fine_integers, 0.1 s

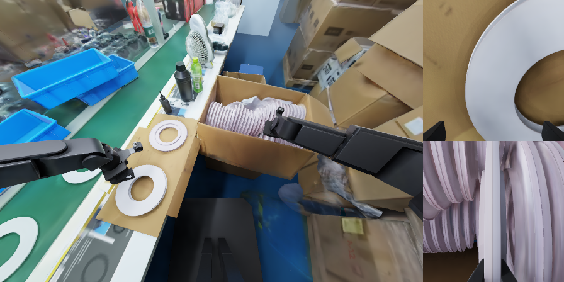R 571 -286 18, 38 -12 -92, -29 -96 1, 8. L 354 356 77, 0 0 -100, -77 -64 0, 69. Base. Camera 218 25 543, 50 0 -87, 0 -100 0
57093,-28556,1828,29790,-4411,6194,823,35356,35560,7734,28416,-13336,-15,6904,0,0,0

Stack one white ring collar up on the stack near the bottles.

57462,-27985,5159,30219,-4471,6210,0,35862,35036,9408,28382,-13113,287,7044,0,0,0
